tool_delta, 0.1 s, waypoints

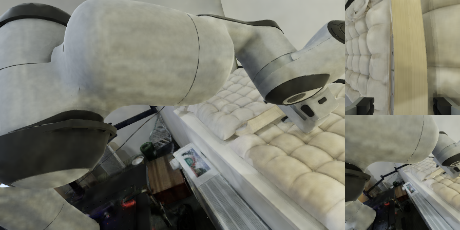R 195 351 503, -23 76 60, 27 64 -71, 63. Camera 445, -18 43 88, 92 39 0

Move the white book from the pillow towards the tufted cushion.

R500490504503500500499
